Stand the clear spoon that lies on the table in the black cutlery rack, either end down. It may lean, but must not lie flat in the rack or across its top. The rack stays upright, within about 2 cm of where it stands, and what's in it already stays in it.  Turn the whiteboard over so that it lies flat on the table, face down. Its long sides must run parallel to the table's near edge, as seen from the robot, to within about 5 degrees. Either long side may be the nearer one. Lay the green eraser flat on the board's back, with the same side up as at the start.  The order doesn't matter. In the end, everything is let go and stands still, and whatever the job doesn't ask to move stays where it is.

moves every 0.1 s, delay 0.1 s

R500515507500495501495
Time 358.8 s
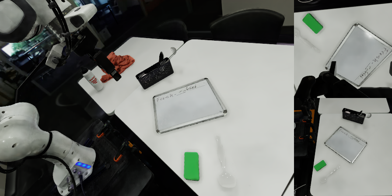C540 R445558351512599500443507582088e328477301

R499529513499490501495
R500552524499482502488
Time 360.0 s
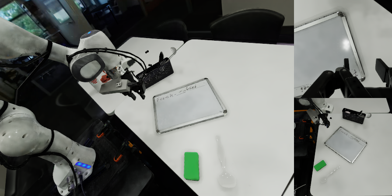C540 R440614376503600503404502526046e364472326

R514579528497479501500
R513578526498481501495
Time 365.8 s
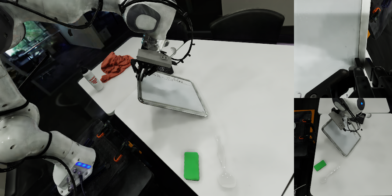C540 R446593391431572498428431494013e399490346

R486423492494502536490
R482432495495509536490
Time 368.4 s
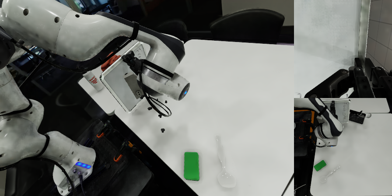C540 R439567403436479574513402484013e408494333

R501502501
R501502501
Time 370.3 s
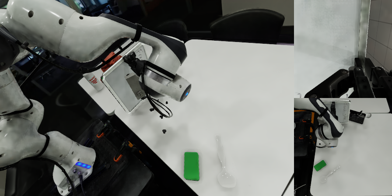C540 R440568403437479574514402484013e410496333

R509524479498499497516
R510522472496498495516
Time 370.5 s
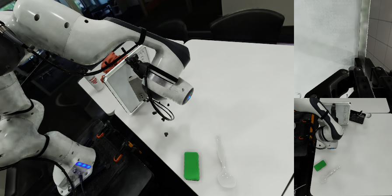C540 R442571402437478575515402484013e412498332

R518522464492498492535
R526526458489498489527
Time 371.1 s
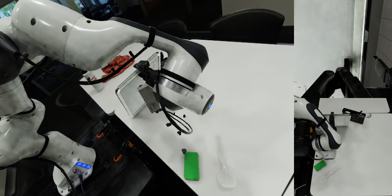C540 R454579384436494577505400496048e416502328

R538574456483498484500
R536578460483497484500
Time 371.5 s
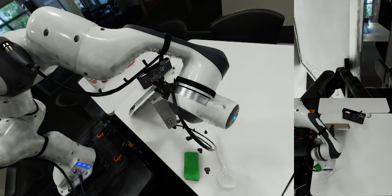C540 R465597371437513577494401511048e421510325

R528584468484497484500
R526585469484497484500
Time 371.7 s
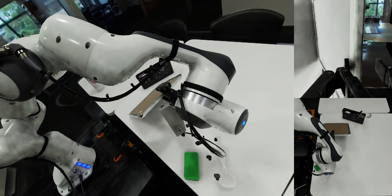C540 R469607367438522575488402518048e424515325

R521583474484496485500
R518579477485496485500
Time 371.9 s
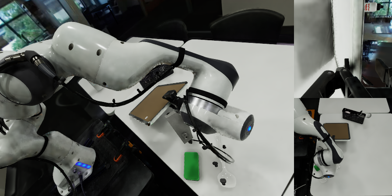C540 R472619364440530574482405525048e426520325

R514571481486496486500
R511564484487496487500
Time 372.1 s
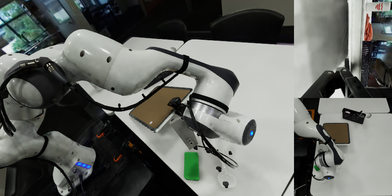C540 R474629361441537572478407530048e428524325

R509556487488496488500
R507551489489495489500
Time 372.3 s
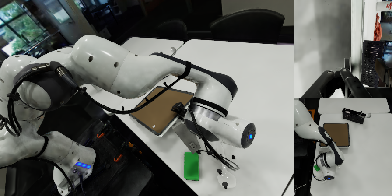C540 R475636360443542571475409533048e429526326

R508542487489495489500
R509536484489495489500
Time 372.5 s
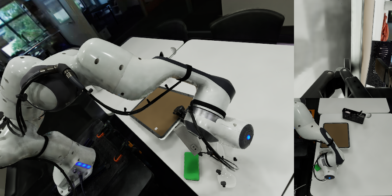C540 R476644360444547569472412537048e430529327

R516526475488496489500
R523519467486496488500
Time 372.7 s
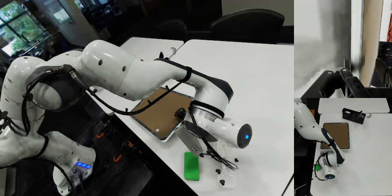C540 R476648360445550567469414540048e430530328

R527503462485494485500
R529491460484492482500
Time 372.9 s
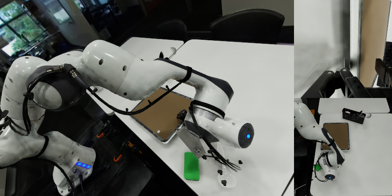C540 R478650357447554565467416543048e430530328

R522471456481484475505
R515454453479478469505
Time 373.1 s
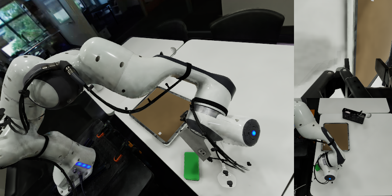C540 R483649351449562560460422548048e429528329

R500458442476472464518
R486467433475469461513
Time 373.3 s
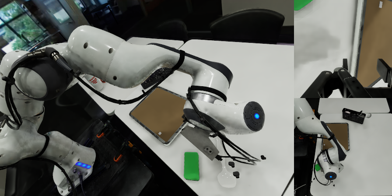C540 R487646346452571552449430549053e427523330

R473484424476467460525
R464497419477466460516
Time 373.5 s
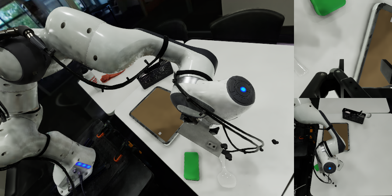C540 R489640338461585536431447549064e421512334

R462517424479469465521
R463530431481472470514
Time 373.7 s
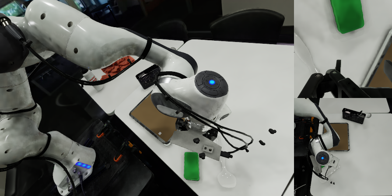C540 R487640324478596518413473540077e414501337

R470535449486478479506
R481534466490483486500
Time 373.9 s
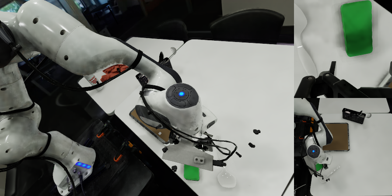C540 R482646314489599508406488532088e411498336

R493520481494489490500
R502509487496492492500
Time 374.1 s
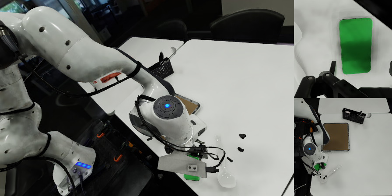C540 R478652311494600504404493527088e411499336

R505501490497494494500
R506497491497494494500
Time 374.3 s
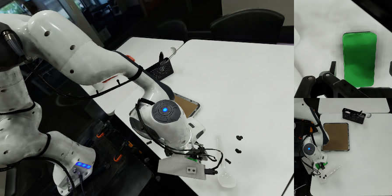C540 R477654310495600503403494525088e412500335

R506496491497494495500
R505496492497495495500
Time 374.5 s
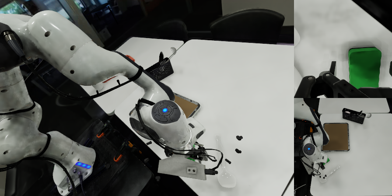C540 R477654310495600503403495525088e413500335

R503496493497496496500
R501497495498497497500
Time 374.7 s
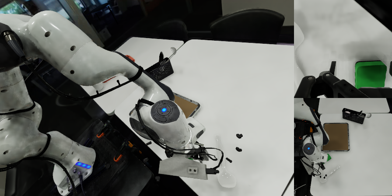C540 R478654309497600502403496523088e413500335

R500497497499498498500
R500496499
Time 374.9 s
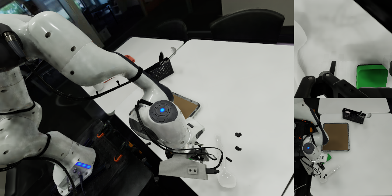C540 R479654308498600500402498521088e413500335

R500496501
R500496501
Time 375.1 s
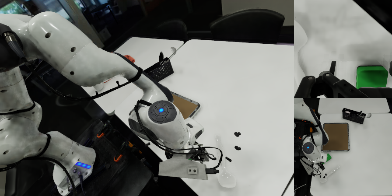C540 R479654307499600500402499520088e413500335

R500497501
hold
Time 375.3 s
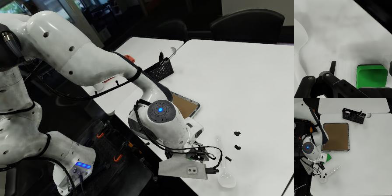C540 R479653308499600500402499520088e412499335

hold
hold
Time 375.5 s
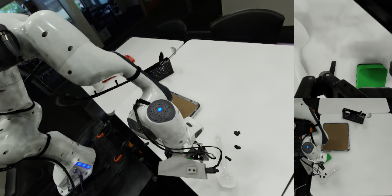C540 R479653308500600500402500520088e412499335

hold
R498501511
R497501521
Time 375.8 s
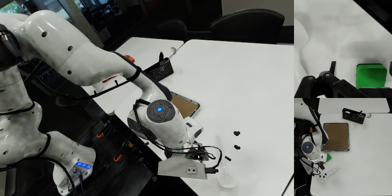C540 R479653308500600500402500520088e412499335

R496501537
R494500549
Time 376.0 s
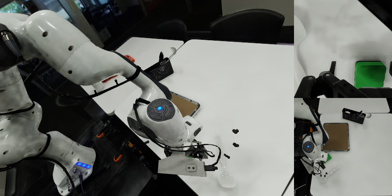C540 R478653311499600501402499519088e411498335

R494505547
R494510540
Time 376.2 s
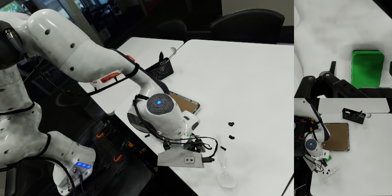C540 R477653318499600502402499519088e411498337

R496516523
R498521508
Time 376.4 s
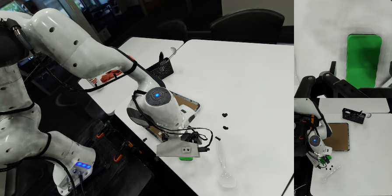C540 R476654325499600502402499518088e410498340

R501518498498502500460
R502515495498502500460
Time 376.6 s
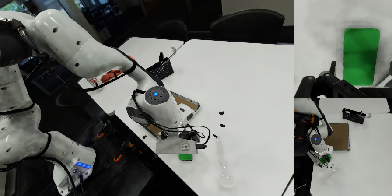C540 R476655327499600502402499518088e410498341

R504511496498502500460
R506509497498502499460
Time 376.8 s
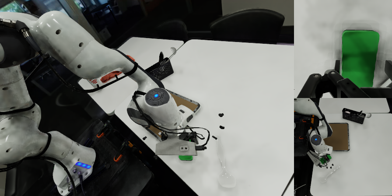C540 R475657326499600501402499518076e411499341

R506508498499502499460
R506508499499502499460
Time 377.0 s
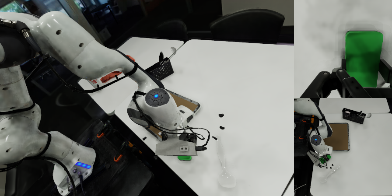C540 R475657326499600501402499518057e411500341

R505508499499501500460
R505507499499501500460
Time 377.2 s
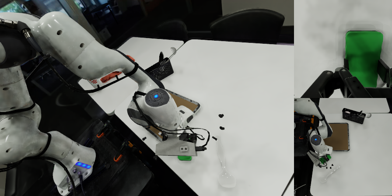C540 R475657326499600501402499519050e411500341

R505506499499501500460
R504506499
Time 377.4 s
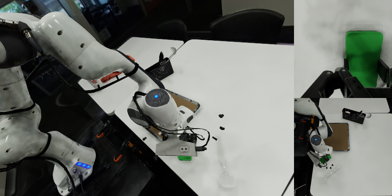C540 R475658326499600501402499519050e411500341

R504506499
R504506499
R504506499
R504506499
R504506499
R504506499
R504506499
R504506499
R504506499
R504494501
R503482502
R499464512
R493447522
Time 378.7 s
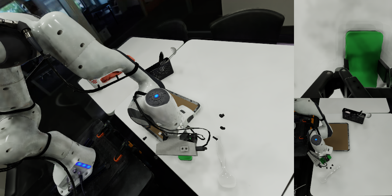C540 R476657326500600501402500520050e411499341

R481450545
R468458563
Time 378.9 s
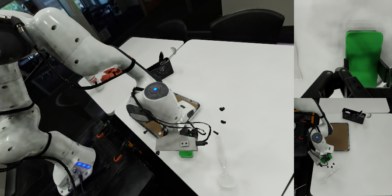C540 R478651329502600499402502520050e408497343

R458473574
R454484575500500503490
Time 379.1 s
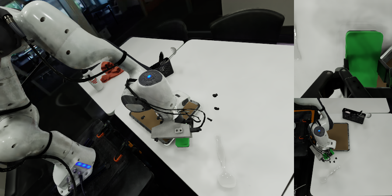C540 R476646339502600500402502520050e402493345

R455490573499500503490
R459492570
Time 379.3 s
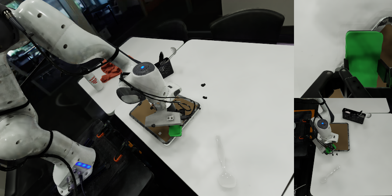C540 R470644352501600501402501520050e397491349

R464498566
R467504562
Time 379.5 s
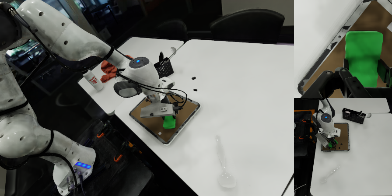C540 R466644361500600501402500519050e395490352

R475516544
R482528528
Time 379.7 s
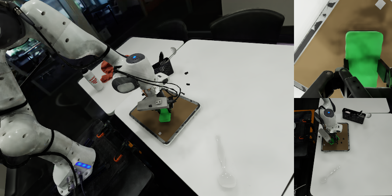C540 R461645372499600501402499519050e392490356

R490529510
R497526501
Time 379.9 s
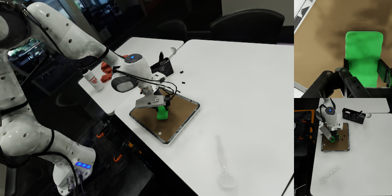C540 R456648379500600501402499518050e392492359

R502516498
R504507499
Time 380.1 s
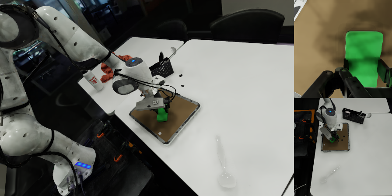C540 R455653379500600500402500519050e394494361

R504502500
R503501499
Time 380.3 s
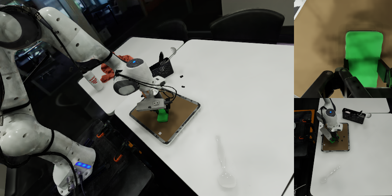C540 R455653379500600500402500519050e394495361

R502502500
R502502500
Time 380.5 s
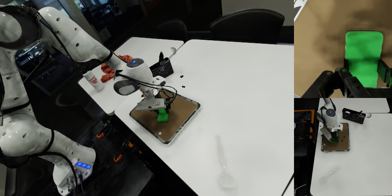C540 R456653379500600500402500519050e394495361

R501502500
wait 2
R500501500500500500530
R500501500500500500530
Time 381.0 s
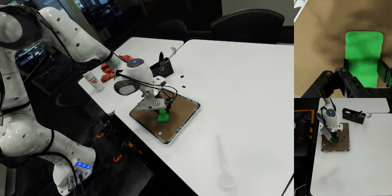C540 R456653379500600500402500519050e395495361

R500501500500500500530
R500500500500500500523
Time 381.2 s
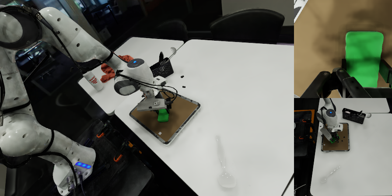C540 R456654379500600500402500520061e395495361

R500485500501500500515
R500469501502500500506
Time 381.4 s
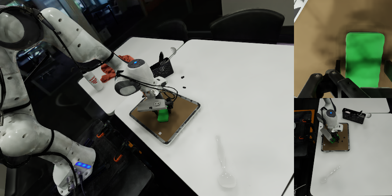C540 R456654379499600500402500520077e395496361

R505448490504500499500
R508430479506499500500
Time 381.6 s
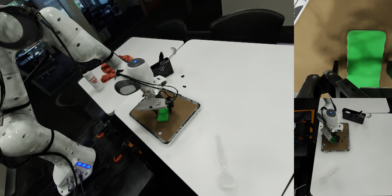C540 R458652379501600501402501520080e394495360

R513435455509498501494
R517447436512496501494
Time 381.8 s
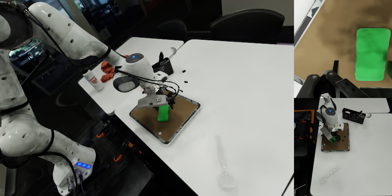C540 R461647378503600502402502521080e393492358

R521466420513495501491
R524481416514495501500
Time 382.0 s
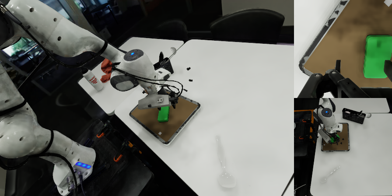C540 R466638371504600507402502521074e391487350

R526490420515494501492
R530493428516493500500
